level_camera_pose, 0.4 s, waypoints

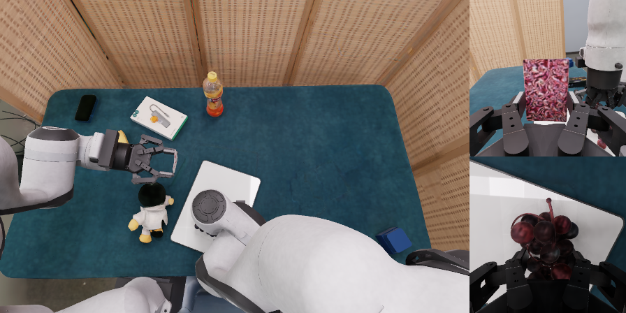R -39 824 84, 2 100 0, 0 0 -100, 49. L -172 660 230, 98 19 -8, -9 7 -99, 52. Camera 878, 1 93 36, 100 -1 0
R490706271502600500500500400049 L457665308598519492491507401052

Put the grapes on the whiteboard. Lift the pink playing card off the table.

R488712272499600500498500400010 L458660304600500498498500400012
